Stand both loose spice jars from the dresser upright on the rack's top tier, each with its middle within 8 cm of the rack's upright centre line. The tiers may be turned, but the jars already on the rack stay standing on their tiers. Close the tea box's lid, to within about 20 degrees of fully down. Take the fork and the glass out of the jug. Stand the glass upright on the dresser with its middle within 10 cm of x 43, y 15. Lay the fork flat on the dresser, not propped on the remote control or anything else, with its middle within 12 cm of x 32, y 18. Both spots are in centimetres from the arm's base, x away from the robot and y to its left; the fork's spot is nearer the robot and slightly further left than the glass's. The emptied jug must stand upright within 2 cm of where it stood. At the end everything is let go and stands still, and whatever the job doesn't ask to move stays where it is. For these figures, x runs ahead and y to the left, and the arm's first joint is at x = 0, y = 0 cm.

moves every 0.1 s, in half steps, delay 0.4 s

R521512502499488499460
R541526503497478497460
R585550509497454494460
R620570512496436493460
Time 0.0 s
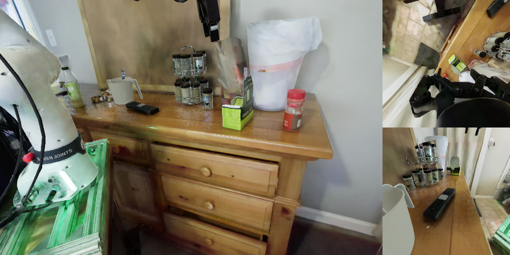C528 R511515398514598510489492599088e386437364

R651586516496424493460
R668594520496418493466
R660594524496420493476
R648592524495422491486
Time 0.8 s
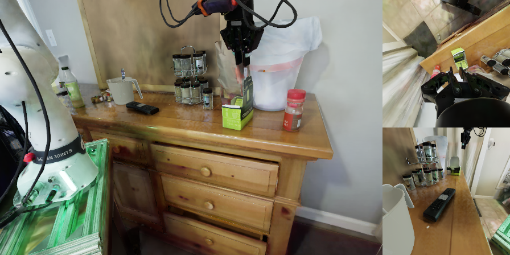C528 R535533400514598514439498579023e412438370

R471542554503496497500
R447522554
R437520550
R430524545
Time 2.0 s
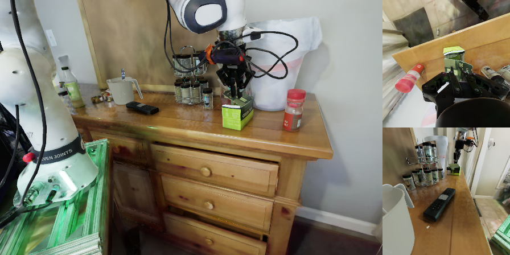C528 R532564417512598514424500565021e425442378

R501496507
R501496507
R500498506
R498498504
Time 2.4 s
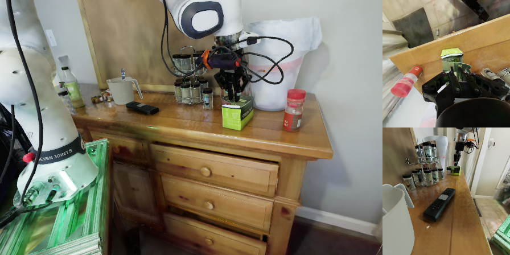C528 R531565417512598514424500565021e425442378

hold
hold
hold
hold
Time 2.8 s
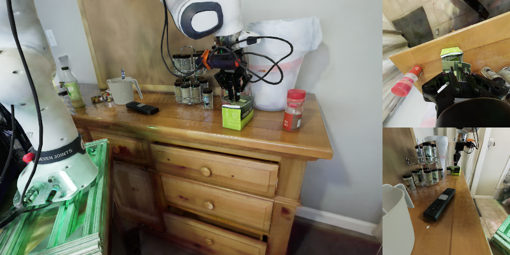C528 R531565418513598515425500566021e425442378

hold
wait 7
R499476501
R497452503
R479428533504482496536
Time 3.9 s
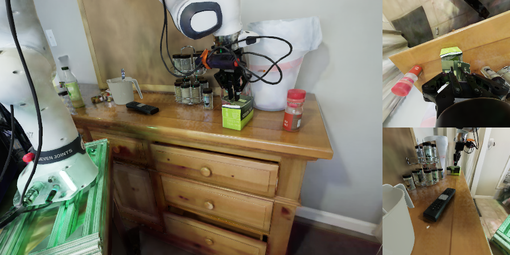C528 R531565418513598516426500567021e424442378

R458414561507466496536
R430424595510452496533
R410442615512446495524
R400470622512444495514
R397492622513444496505
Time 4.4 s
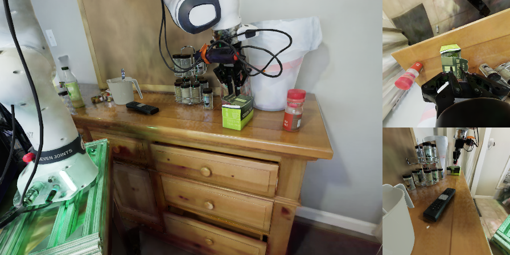C528 R530557422516597518422501563033e420440377

R416518604513446496500
R436536587512450495500
R468554560509466495500
R492568545503478494500
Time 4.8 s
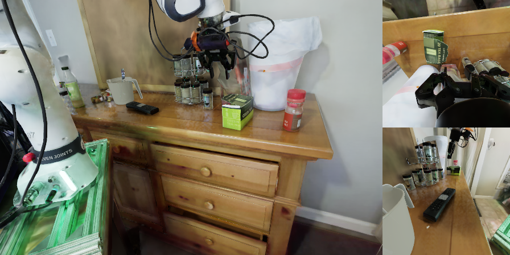C528 R516550442512595529409499541057e413438376

R509568530502488496500
R516562526500492497500
R516544518500494497500
R518524513
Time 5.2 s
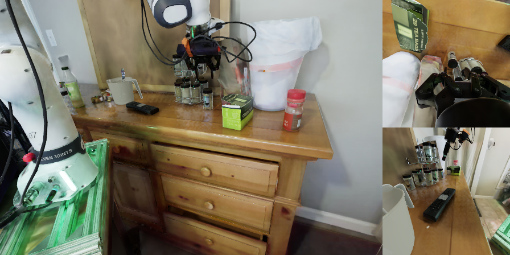C528 R506555454507593537403498524057e413439378

R516510512
R516504512
R516502512
R516502512
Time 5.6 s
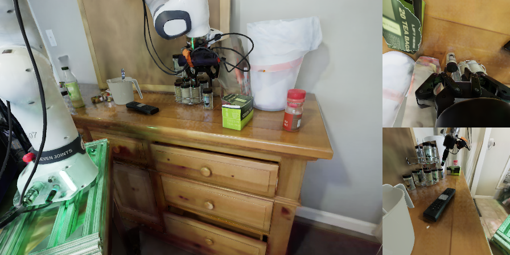C528 R506562456507593536403499522057e416440381

R515504511
R512506508
R507506505
R504504502
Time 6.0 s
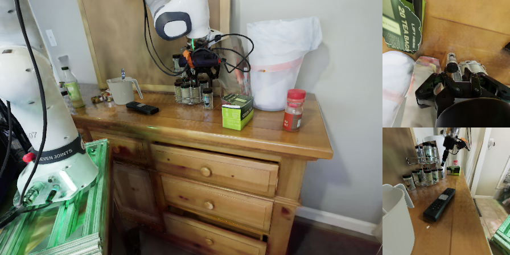C528 R507562456507593536402499522057e417440382

hold
hold
R497496497
R497498497
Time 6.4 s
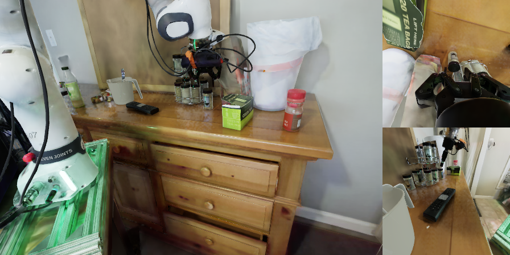C528 R508563457507593537402500520057e418441383

R497498497
R497498497
R497498497
R497498497
R497498497
R497498497
R497498497
R497498497
R497498497
R497498497
R497500497
R497500497
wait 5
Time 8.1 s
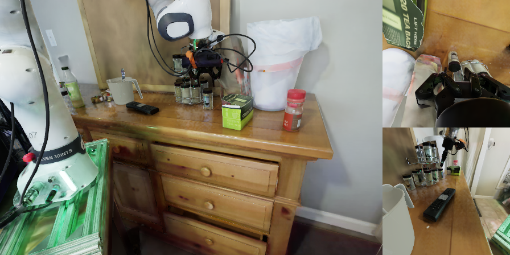C528 R509563457508593537402500520057e419441383

R501522507
R504542513
R506554519
R510562520
R513548518
R514532515
R515516513
R515508513
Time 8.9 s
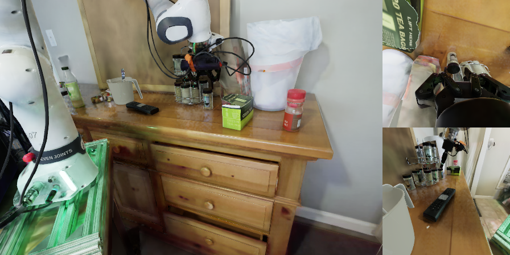C528 R507566458507593537402500521057e420441384

R515506513
R515506513
R514508512
R510508507
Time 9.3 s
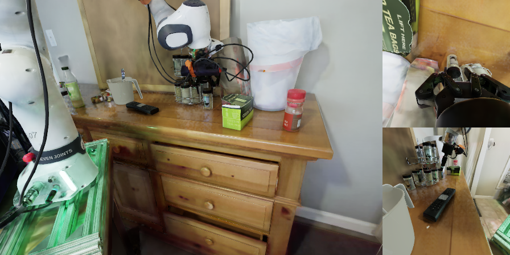C528 R507570458507593536402500521057e423443386

R505506506
R501504501
hold
hold
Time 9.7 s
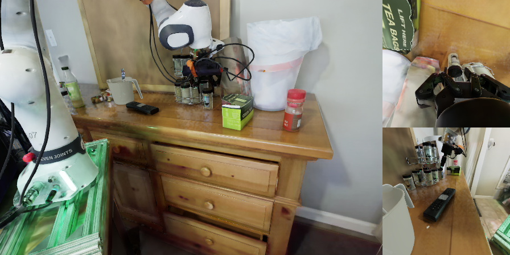C528 R509571460507593537402500520057e423443386

R497496500
R497496500
R497496500
R499496499
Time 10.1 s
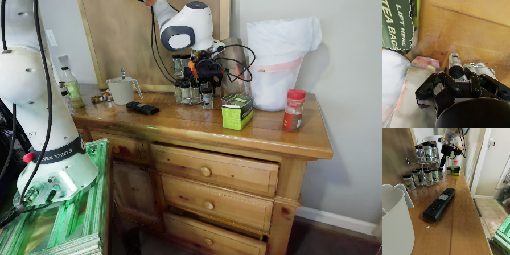C528 R509571460508593537402500520057e425444387

R499498499
R497498497
R497498497
R497498497
R497498497
R497498497
hold
hold
hold
R497500497
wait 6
R500500500499500501460
R500500500499500501460
R500500500499500501460
R500500500499500501460
R500500500499500501460
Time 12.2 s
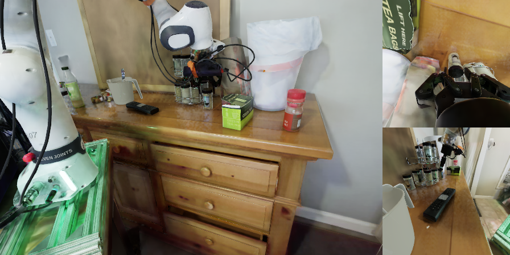C528 R509571460508593537402500520054e424443387

R500500500499500501460
hold
hold
hold
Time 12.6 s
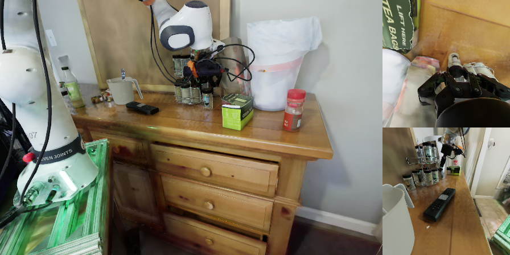C528 R509571460508593537402500520044e424443387

hold
R502474496
R503448492
R497404481
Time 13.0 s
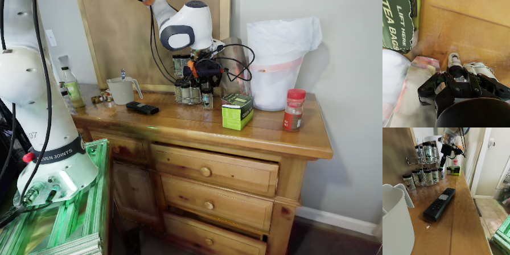C528 R509571460508593536402500520044e424443387

R487370474
R472342463503498500490
R459328456503496500490
R450324451
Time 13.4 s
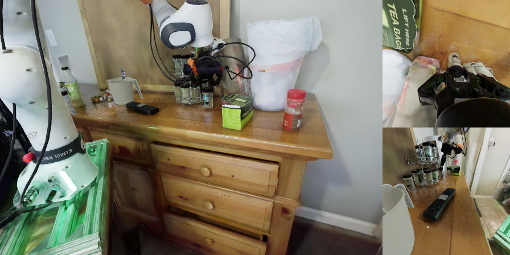C528 R509568459507593536402500520044e422442385

R445328450501496499490
R445330472500496497490
R446334495500494497490
R453342538500494497490
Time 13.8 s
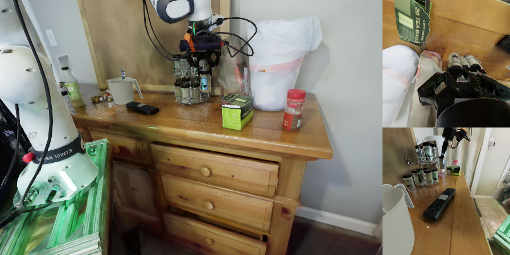C528 R507546455506593536402499519044e410438376

R460350572500494497490
R466368610501494499490
R470384636500492500490
R478402656500492500490
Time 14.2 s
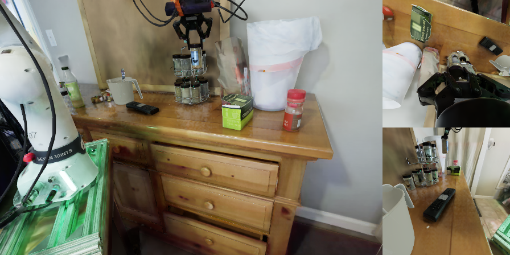C528 R499520451505593537401499517044e395436367

R487416669499492501490
R494436682499492501490
R499448691500490503490
R509500684500488503490
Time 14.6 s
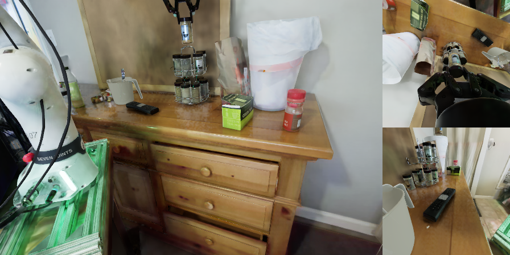C528 R491499463506593537401500514044e392437366

R518546673501484504490
R530604627501484504490
R541638592503486503490
R543640558506488500490
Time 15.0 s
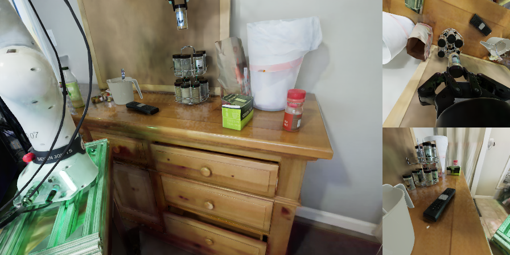C528 R487488489506593537401502511044e402437376

R535628541506486497490
R520604525507488496490
R512586513509490498490
R505566509509494498490
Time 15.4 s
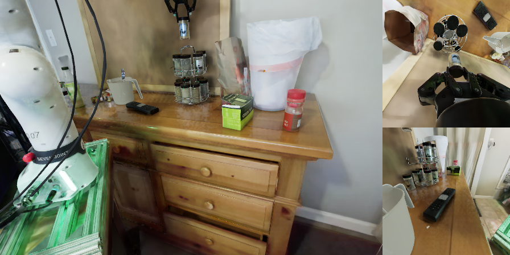C528 R490505502501594534400499506044e412440385

R503554506509494498490
R501534510510494499490
R501518513510494499490
R502508517511496498490
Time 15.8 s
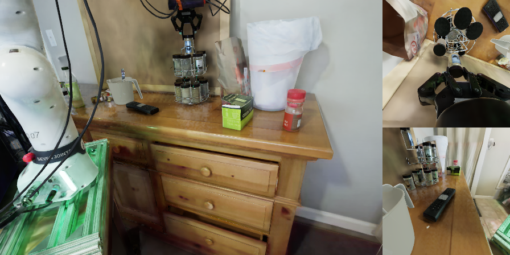C528 R493520502500594533400499503044e416441389

R502502520511496498490
R501502518510496499490
R499502517510496499490
R499502514508496500490
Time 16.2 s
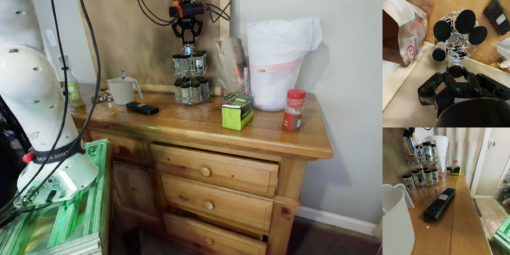C528 R493524501501594533400499503044e417442389

R498502510506496500490
R500502506
R501502504
R500500503
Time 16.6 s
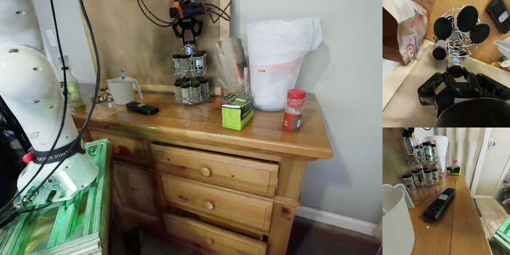C528 R493524502501594535400500502044e417442389

hold
hold
hold
hold
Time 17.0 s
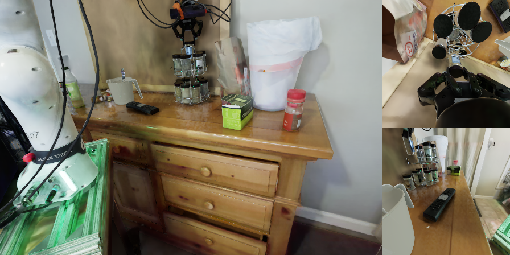C528 R493524503500593537400500501044e417442389

R501506499
R499510496
R499516493
R499514493
R497516494
R499516496
R497518497
R499520499
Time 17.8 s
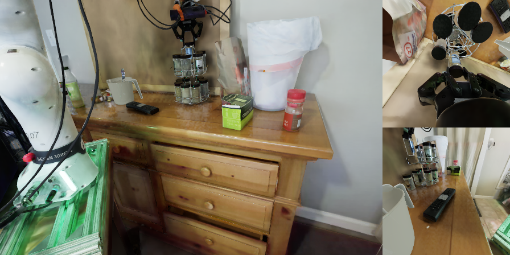C528 R492526503500593537400500501044e417442389

R499516499
R499516499
R499516499
R497518500
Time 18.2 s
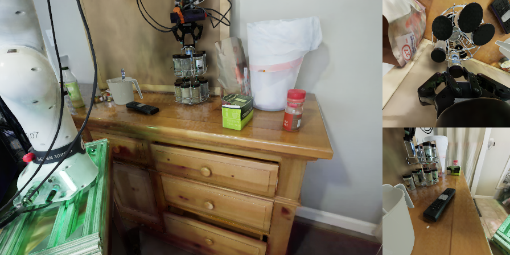C528 R492528502500593537400500501044e417442389

R497520500
R497516500
R499516501
R500516500
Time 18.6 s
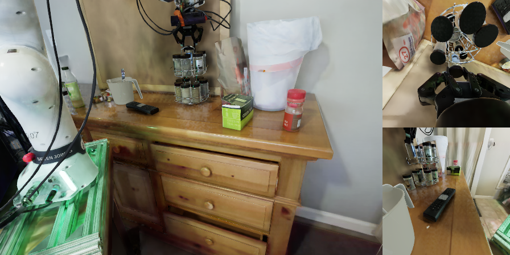C528 R492530502500593537400500501044e418442389

R500518500
R499514499
R497508500
hold
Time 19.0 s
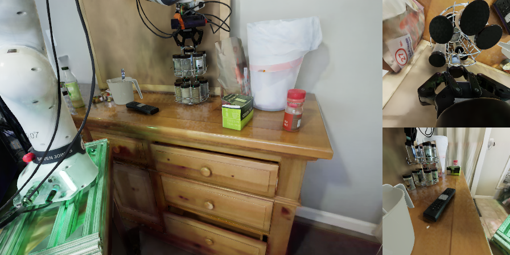C528 R492533502500593537400500501044e418442390

hold
hold
R497500500500500500514
R499500499500500500511
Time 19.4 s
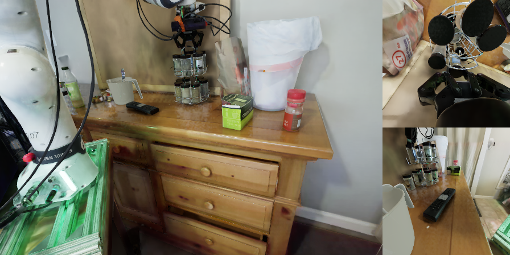C528 R493535502500593537400500501044e419442390

R499500499500500500511
R499500499500500500505
hold
hold
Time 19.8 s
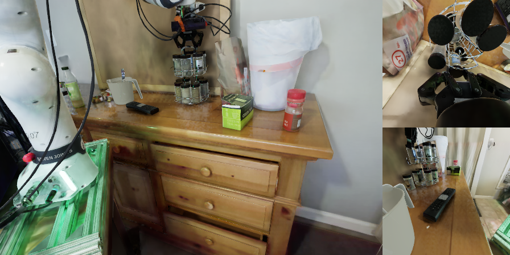C528 R492535502500593537400500501051e419442390

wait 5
R499472499
R499446499
R481420509501512499500
R461406520501522501500
R416426539503548503500
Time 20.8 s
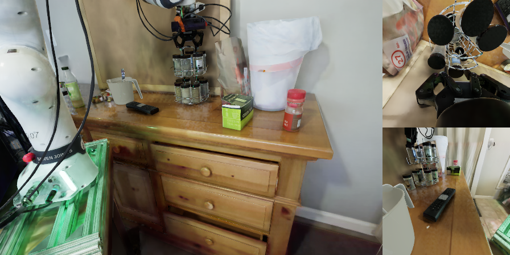C528 R492535502500593537400500501056e418442390

R389452551500564503500
R405480539499556501500
R410520532503560497500
R446530515504548496500
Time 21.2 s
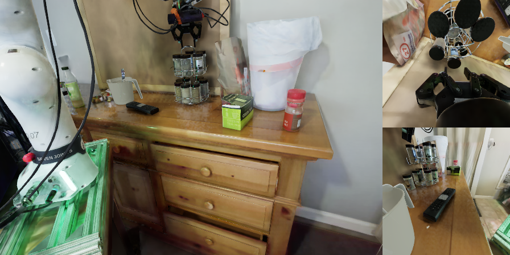C528 R490525505504591541400501507056e415441388

R447548511506552492500
R456542508505544493500
R453554508507550490500
R459552505509544492500
